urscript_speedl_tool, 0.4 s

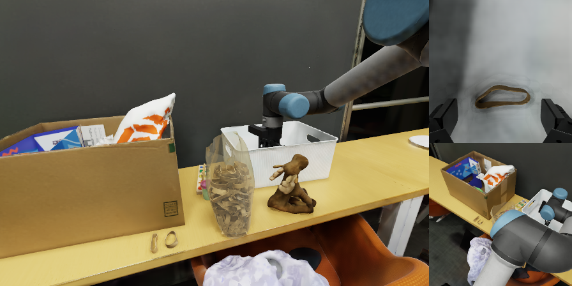R 209 371 765, 0 100 0, -40 0 92, 72. Camera 420, -1 34 94, 100 4 0

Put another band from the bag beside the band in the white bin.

speedl(in_tool([0.095, -0.048, -0.210, 0.00, 0.01, -0.05]), a=5)
rq_move(68)
